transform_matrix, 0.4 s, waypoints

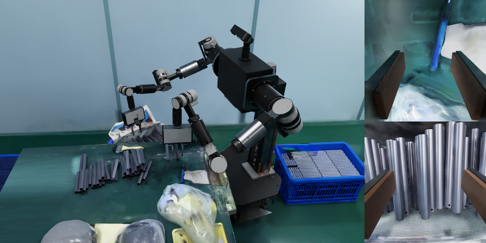R 604 -272 391, -6 18 -98, 95 30 0, 51. L 516 320 646, 0 0 -100, -97 25 0, 36. Camera 905 1476 1674, -28 -78 -56, -94 34 0
right matrix: -0.291 0.955 -0.059 0.604 0.938 0.297 0.180 -0.272 0.189 -0.003 -0.982 0.391; gripper: 0.051
left matrix: -0.253 -0.967 -0.001 0.516 -0.967 0.253 0.001 0.320 -0.001 0.001 -1.000 0.646; gripper: 0.036

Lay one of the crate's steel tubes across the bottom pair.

right matrix: -0.301 0.954 0.000 0.652 0.954 0.301 0.002 -0.261 0.002 0.000 -1.000 0.324; gripper: 0.025
left matrix: -0.254 -0.967 -0.001 0.516 -0.967 0.254 0.001 0.319 -0.001 0.001 -1.000 0.646; gripper: 0.037
